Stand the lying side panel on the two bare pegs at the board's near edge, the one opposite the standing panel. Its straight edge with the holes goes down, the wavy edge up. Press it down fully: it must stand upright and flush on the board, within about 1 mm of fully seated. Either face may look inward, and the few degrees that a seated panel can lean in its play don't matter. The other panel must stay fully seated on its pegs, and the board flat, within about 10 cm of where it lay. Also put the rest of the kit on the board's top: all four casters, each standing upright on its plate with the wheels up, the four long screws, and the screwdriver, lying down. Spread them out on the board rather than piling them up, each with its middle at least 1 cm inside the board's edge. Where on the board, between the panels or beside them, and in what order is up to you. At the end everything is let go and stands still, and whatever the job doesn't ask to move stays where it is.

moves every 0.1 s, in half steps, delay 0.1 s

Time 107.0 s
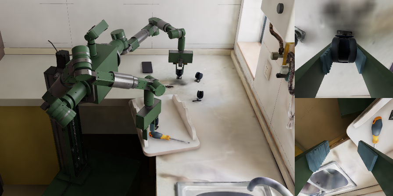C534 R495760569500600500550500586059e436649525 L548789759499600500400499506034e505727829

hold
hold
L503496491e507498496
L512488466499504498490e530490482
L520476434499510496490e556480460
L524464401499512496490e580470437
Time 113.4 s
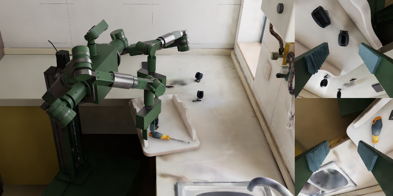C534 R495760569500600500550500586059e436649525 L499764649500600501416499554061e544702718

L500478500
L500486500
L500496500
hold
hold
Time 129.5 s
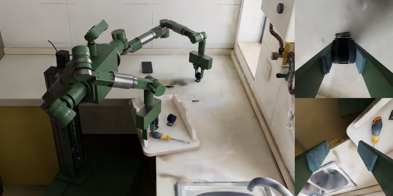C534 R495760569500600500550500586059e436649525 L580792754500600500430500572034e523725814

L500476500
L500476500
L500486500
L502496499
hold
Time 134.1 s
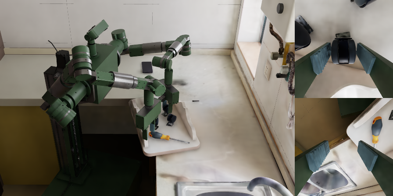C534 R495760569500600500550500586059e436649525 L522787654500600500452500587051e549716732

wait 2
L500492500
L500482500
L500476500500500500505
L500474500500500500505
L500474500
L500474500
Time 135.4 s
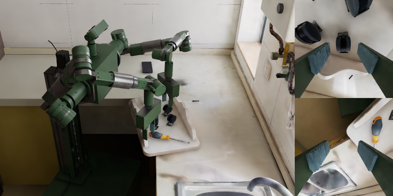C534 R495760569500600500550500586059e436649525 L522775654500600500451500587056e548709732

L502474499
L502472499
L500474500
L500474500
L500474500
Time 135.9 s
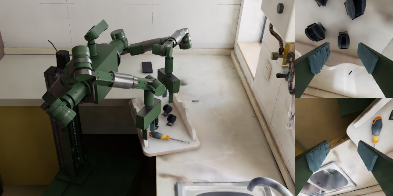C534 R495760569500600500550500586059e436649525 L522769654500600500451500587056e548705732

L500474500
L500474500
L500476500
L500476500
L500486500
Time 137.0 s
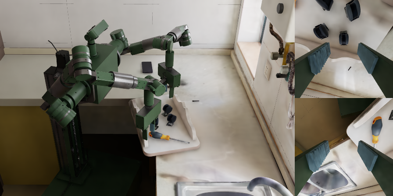C534 R495760569500600500550500586059e436649525 L523761655500600500450500587056e547701735

L544526587499478498500e509520596
L550534610499472498500e505526623
L545542628499468498500e496532640
L534550640499466498500e484538653
L518554648500464500500e469544658
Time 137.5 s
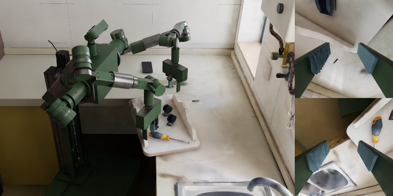C534 R495760569500600500550500586059e436649525 L533769682502600500431502573056e547707763

L502556649500464500500e453546657
L486556642499466503500e442544648
L473552627499470503500e433542632
L465546609501472502500e432536611
L464538588501476502500e439530588
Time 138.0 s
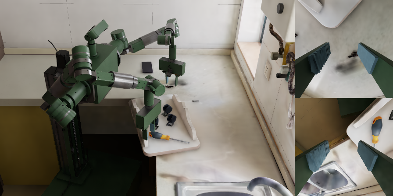C534 R495760569500600500550500586059e436649525 L531783718501600500413501549056e535717799

L470526563499482503500e448522566
L480516536499490503500e468514538
L492506513e487506513
hold
hold
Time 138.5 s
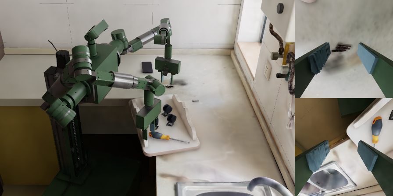C534 R495760569500600500550500586059e436649525 L525788730500600500408500540056e525722812

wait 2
L500504500500502500500
L500508500500506500500
L500510500500508500500
L500510500500510500500
L498512501500510500500
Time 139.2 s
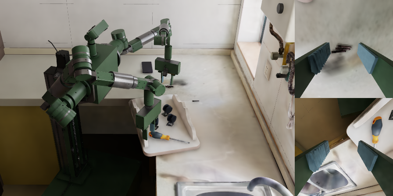C534 R495760569500600500550500586059e436649525 L525790730500600500410500543056e525723812

L498512501500508500500
L500512500500508500500
L500512500500508500500e502520499
L498512501500508500500e502522499
L498512501500510500500
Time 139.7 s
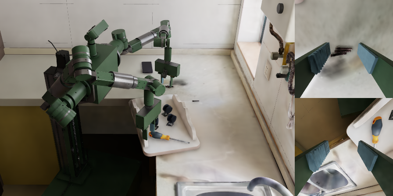C534 R495760569500600500550500586059e436649525 L525793730499600500414500550056e525726812

L500512500500510500500
L498512501500508500500
L498512501500508500500
L500514500500506500500
L501520502
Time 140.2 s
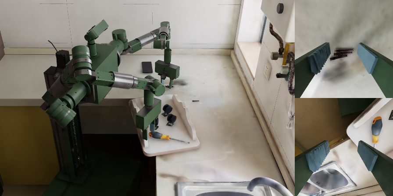C534 R495760569500600500550500586059e436649525 L525796730500600500418500557056e525728812

L500522500
L500514500500502500481e501518497
L500504500500502500481e501514497
L498500501500500500491
L500500500500500500495
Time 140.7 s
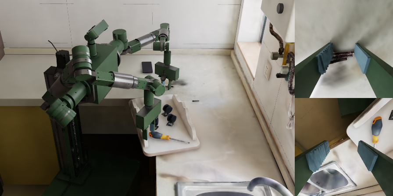C534 R495760569500600500550500586059e436649525 L525799730500600500419500558042e524731813

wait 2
L500490500500500500506
L500482500
L500476500
L500474500
L500474500
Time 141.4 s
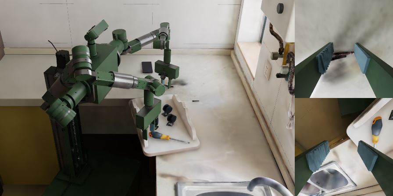C534 R495760569500600500550500586059e436649525 L524796730500600500419500558042e525729813

L500474500
L502474499e504500494
L502474499e506502494
L497478499
L498480501
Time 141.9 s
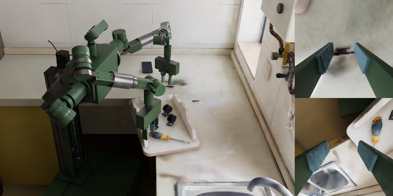C534 R495760569500600500550500586059e436649525 L524789730500600500419500559042e525728812

L500488500
L502496499
hold
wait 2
L499500492e509498490
L501500466e527492468
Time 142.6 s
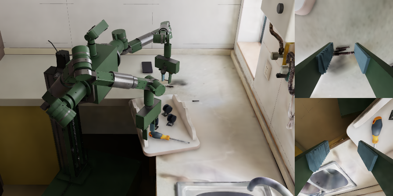C534 R495760569500600500550500586059e436649525 L524787730500600500419500558042e527726810

L501498434e550486437
L496498406e566482408
L485498387498502501500e573476383
L474500372e570474363
L461502365e562472344
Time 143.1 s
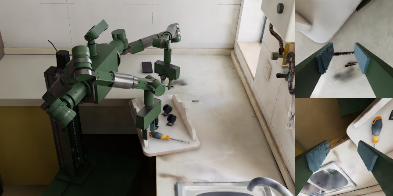C534 R495760569500600500550500586059e436649525 L523786708499600499418500558042e540722788

L447506368e549470338
L438508379e531472342
L433510396e516476353
L438512415e505480372
L450510439502502499500e498484399
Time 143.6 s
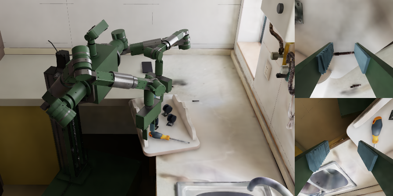C534 R495760569500600500550500586059e436649525 L508788677499600499419500558042e550716750

L469506464e496492438
L487502485e497496473
L497500497
hold
hold
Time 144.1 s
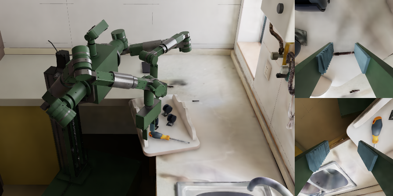C534 R495760569500600500550500586059e436649525 L503789670500600500419500559042e550714738

hold
L500508500
L500516500
L500520500
L500520500
L500510500500500500518
L500502500500500500518
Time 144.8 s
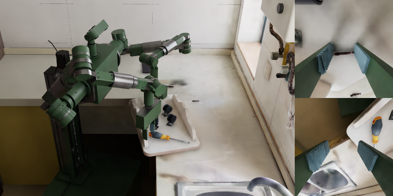C534 R495760569500600500550500586059e436649525 L503793670500600500419500558047e550716738

L500500500500500500507
hold
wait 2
L500492500
L500484500
L500478500500500500493
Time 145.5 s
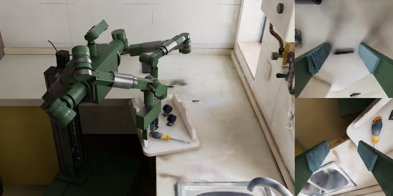C534 R495760569500600500550500586059e436649525 L503792670500600500419500558059e550715738

L500474500500500500493
L500474500500500500480
L500474500500500500482
L500476500500500500481
L500478500500500500486
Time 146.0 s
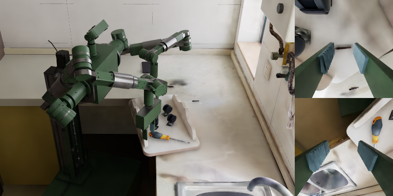C534 R495760569500600500550500586059e436649525 L503786670500600500418500558034e550711739

L500488500500500500494
hold
hold
hold
L525486517502480499500e501498529
L576458557502438499500e500496595
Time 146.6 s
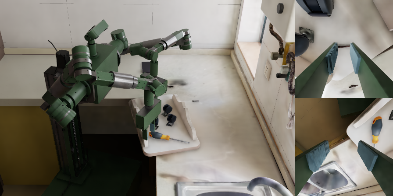C534 R495760569500600500550500586059e436649525 L504783671500600500417500556025e549710741

L605438592500408500500e494498645
L582448582498424501500e489500624
L536476539498468501500e492500558
L507494508
hold
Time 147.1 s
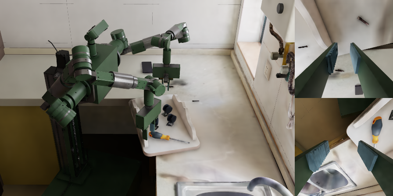C534 R495760569500600500550500586059e436649525 L521773686500600500400500507025e548709764

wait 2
L506504506500494500500e498500507
L520510523499478498500e494504532
L539520548501458497500e487508561
L551530571499440498500e477514588
L555536589499426498500e467520608
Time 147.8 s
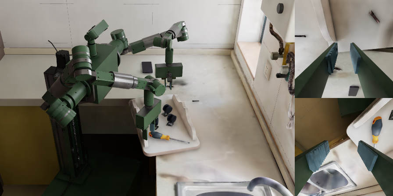C534 R495760569500600500550500586059e436649525 L526776693501600500401501484025e545711772

L551542601499420498500e457524616
L543546608500418500500e445526618
L532546609498420501500e437528614
L519544601498426501500e435528602
L508540586499436503500e439524584
